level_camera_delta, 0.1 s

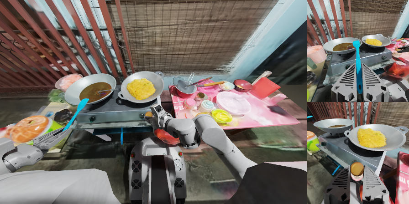R -35 531 286, -44 69 58, 80 1 60, 52. L -469 448 154, 23 50 84, 96 0 -26, 20. Base. Head 0 54. Camera 619, -1 80 60, 100 1 0

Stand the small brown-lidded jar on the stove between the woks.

R445499498500494500495 L500500500500500500495 B500500500 E500500
